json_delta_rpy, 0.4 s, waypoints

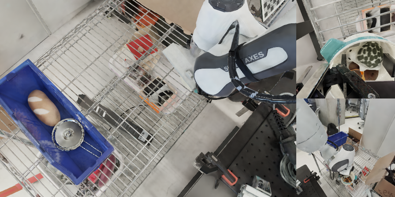R 557 -28 31, 0 0 -100, 98 -18 0, 63. Camera 417 325 748, 25 -24 -94, -70 -71 0

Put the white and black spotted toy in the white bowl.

{"arm": {"position": {"x": 0.1, "y": -0.2, "z": 29.2}}}
